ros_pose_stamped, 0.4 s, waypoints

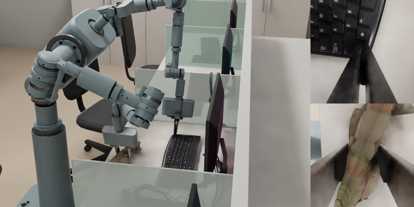R 179 -32 25, 0 35 -94, 100 -2 -1, 42. L 384 214 37, -6 -17 -98, -98 -16 9, 0. Camera 669 -1747 1113, -18 89 -42, 98 19 0
right_pose: {position: {x: 0.1791, y: -0.0320, z: 0.0250}, orientation: {x: -0.702, y: -0.690, z: -0.124, w: 0.127}}
right_gripper: {position: 0.0418}
left_pose: {position: {x: 0.3835, y: 0.2145, z: 0.0366}, orientation: {x: 0.761, y: -0.643, z: 0.031, w: 0.085}}
left_gripper: {position: 0.0000}

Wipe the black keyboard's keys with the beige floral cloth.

right_pose: {position: {x: 0.1969, y: -0.0282, z: 0.0713}, orientation: {x: -0.699, y: -0.693, z: -0.124, w: 0.123}}
right_gripper: {position: 0.0278}
left_pose: {position: {x: 0.3835, y: 0.2144, z: 0.0367}, orientation: {x: 0.761, y: -0.643, z: 0.031, w: 0.085}}
